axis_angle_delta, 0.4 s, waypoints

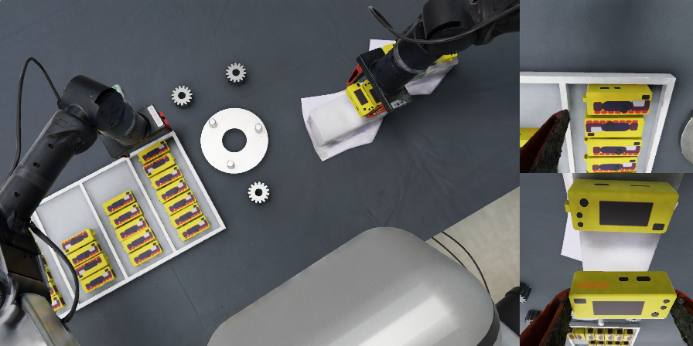R 350 -296 123, 5 34 -94, -100 8 -2, 60. L 510 71 66, -3 -8 -100, -3 -100 8, 86. Camera 217 8 919, 15 -10 -98, -55 -84 0

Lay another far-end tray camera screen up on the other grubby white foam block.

right position: 0.0 -0.3 -0.3; rotation: -0.88 0.41 -0.24 3.1; gripper: 4.7
left position: 0.0 0.2 -0.6; rotation: 0.89 -0.27 -0.36 3.0; gripper: 8.7
